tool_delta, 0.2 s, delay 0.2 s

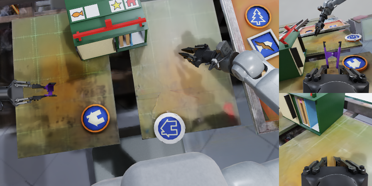R 171 1096 440, -60 68 42, 60 5 80, 20. L -338 1024 257, 91 38 14, 9 17 -98, 30. Camera 1153, 0 97 24, 100 0 0

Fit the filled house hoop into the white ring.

R527386550522502480501 L500500500500500500470
